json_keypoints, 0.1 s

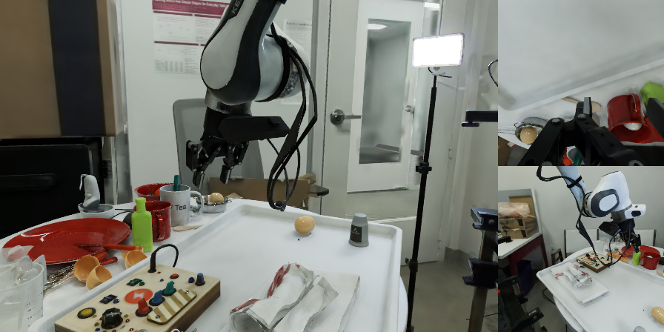R 693 -114 166, 31 -17 -93, 46 89 -1, 61. Camera 351 487 328, 38 -90 -18, -92 -39 1
{"arm": {"points": [655.6, -93.6, 278.0, 674.6, -150.1, 166.2, 711.9, -78.4, 165.6]}}

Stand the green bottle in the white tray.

{"arm": {"points": [749.4, -74.4, 274.5, 775.6, -124.6, 161.3, 797.4, -46.9, 160.6]}}
